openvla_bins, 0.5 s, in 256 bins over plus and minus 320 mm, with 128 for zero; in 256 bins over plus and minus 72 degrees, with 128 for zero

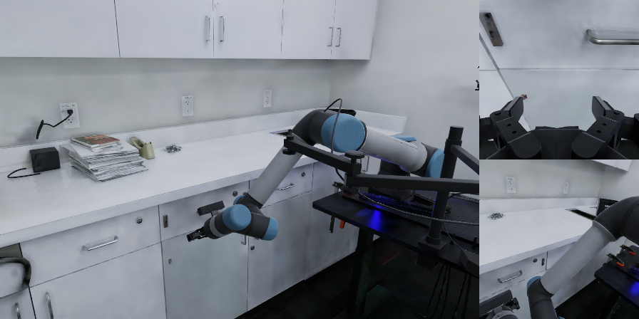R -144 278 1210, -49 37 79, 80 -18 58, 85. Camera 457, 1 -95 -30

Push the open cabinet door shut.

done
